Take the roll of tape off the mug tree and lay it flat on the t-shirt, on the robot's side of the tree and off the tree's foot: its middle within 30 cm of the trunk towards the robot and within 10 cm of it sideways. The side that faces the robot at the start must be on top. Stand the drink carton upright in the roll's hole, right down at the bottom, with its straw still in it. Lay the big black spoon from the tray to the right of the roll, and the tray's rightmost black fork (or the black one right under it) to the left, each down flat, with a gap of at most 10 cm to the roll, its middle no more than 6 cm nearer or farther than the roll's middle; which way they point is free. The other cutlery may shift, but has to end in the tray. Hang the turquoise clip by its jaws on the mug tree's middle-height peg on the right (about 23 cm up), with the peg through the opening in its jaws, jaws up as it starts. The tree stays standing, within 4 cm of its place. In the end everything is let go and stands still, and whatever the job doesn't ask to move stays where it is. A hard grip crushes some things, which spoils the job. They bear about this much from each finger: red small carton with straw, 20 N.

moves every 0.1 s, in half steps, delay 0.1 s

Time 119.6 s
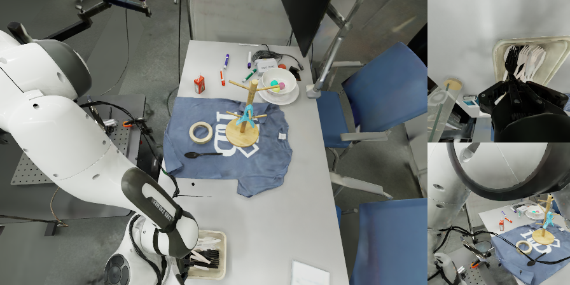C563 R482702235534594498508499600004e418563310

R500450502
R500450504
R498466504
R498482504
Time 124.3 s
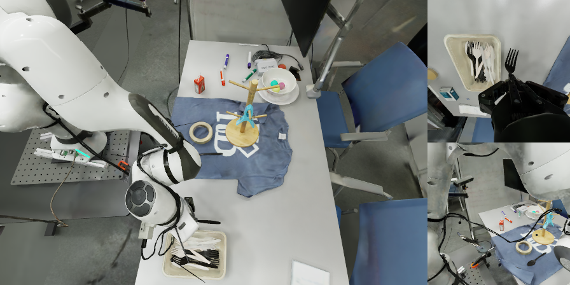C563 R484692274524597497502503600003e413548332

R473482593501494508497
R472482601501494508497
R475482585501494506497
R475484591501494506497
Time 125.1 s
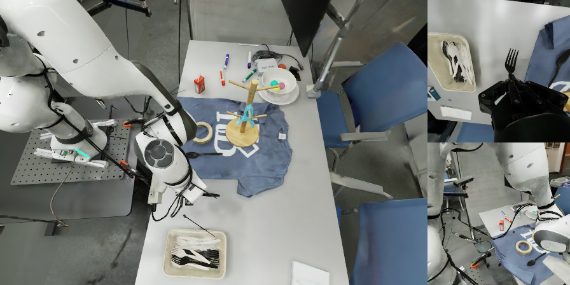C563 R483691296516599496497504600003e410544343

R473486589501496506497
R472486599501494508497
R472486583503494506497
R473488587505494506497
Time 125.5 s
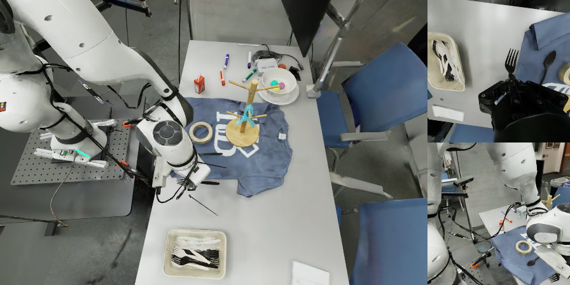C563 R483691310512599494494506600003e409543350

R471488589505494508497
R470488598505494510497
R470486582505496508497
R471488587
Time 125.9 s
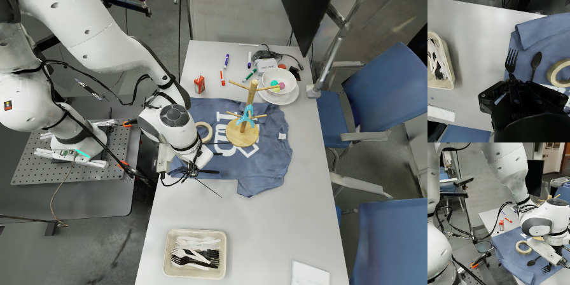C563 R483691321509599494492507599003e407542355

R471488589504498500497
R470490598
R470488580
R472488581502498496497
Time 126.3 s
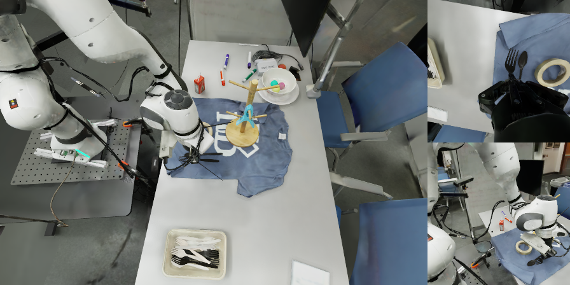C563 R483692332508599494491507599003e406542359

R472488581
R473490591501500494497
R472490575
R472492579
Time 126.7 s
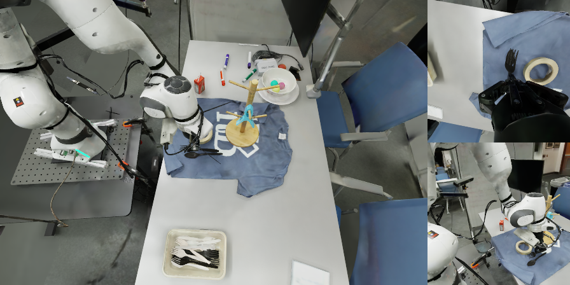C563 R483692346511599492491509599003e403541364

R472492579502498498497
R475492587500498496497
R477492569
R475496573
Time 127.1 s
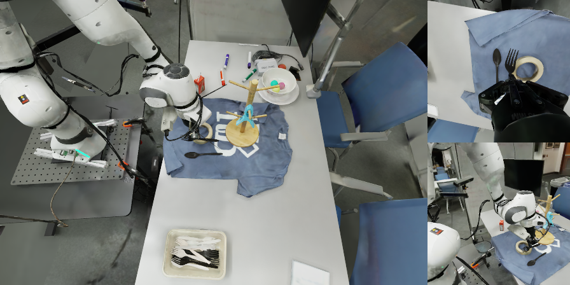C563 R482692357512599492491510599003e401541368

R477498573500500498497
R478500579500500496497
R480502560
R483504564498498496497
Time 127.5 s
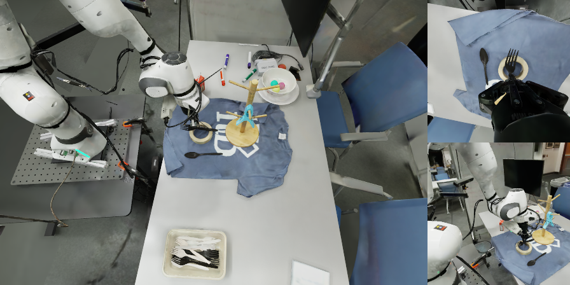C563 R481691370514599492491509599003e398541373

R487506564
R490508573496500496497
R494506559
R497508565494500497497
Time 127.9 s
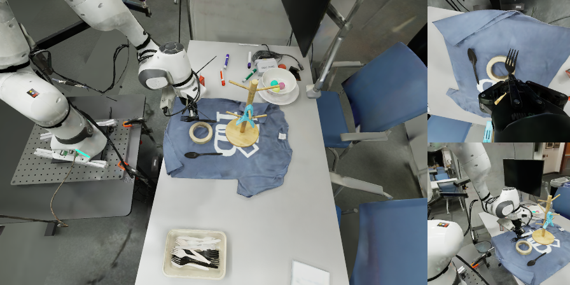C563 R480692381516598492491510599003e395542378

R497510567494498497497
R498510577494498497497
R496510557
R496536539
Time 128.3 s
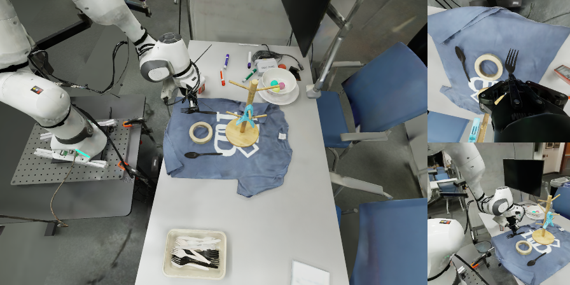C563 R480692394519598490491512599003e393545385

R496562523
R497558508
R500560502
R502558498
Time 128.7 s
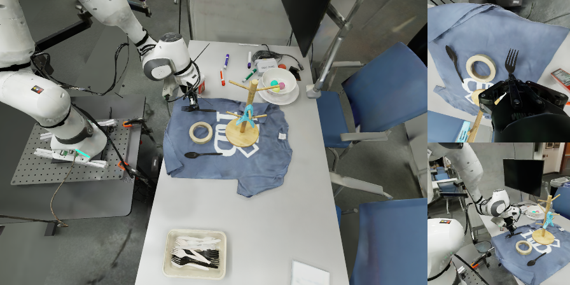C563 R479698398519597488489514598003e395549391

R500554498
R498552498
R498538498
R498522498
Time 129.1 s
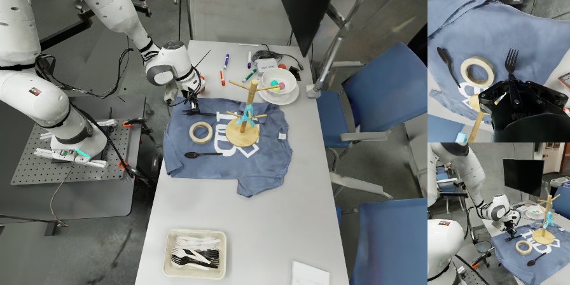C563 R479706398519597487491515598003e399554394

R498510498
R496504500
R494502499
R494502499
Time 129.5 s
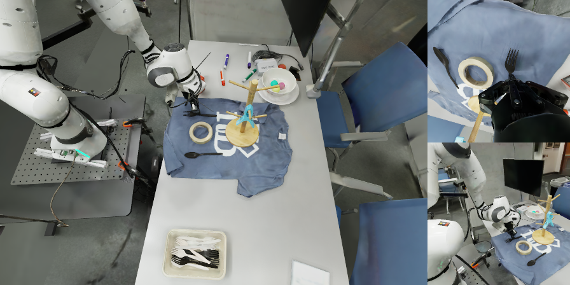C563 R480708398520597487491515599003e400555395

R494502499502500502526
R494500499502500502526
R494500499502500502525
R496498498500500502512
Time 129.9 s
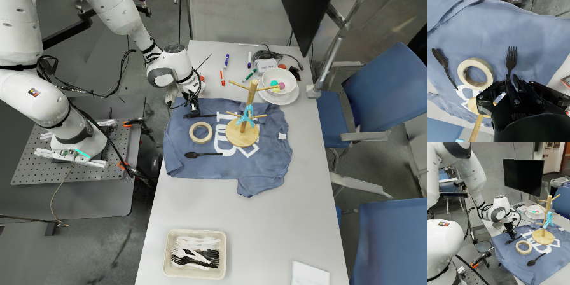C563 R479708398519597488492514599023e401555395

R498498498
R498496500
R498496500
R498496500
R498496500
R498496500
R498496500
R498468500
R498438500
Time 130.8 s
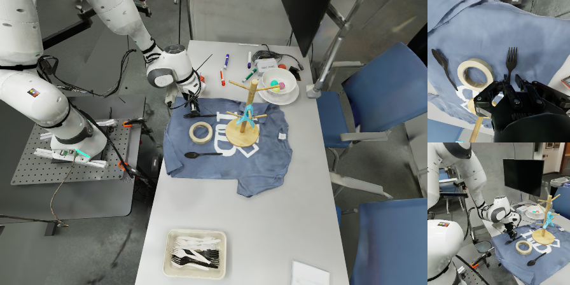C563 R479708398518598488491514599029e400555394

R498398502500500500540
R492370503502498500540
R486352501502498500540
R478348498502500502533
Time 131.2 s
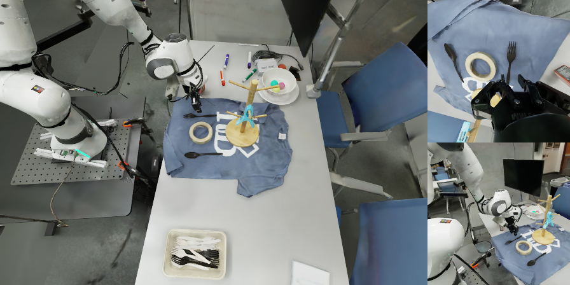C563 R482695398519597487491515599049e393549392

R474394497502502502521
R476442499504502502508
R482482498
R491500493
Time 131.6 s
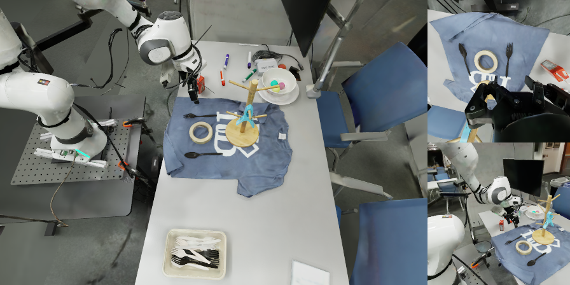C563 R479679399517598491490511599076e384540382

R499502492496500496500
R503500494495500494500
R506498497497502494500
R506496499
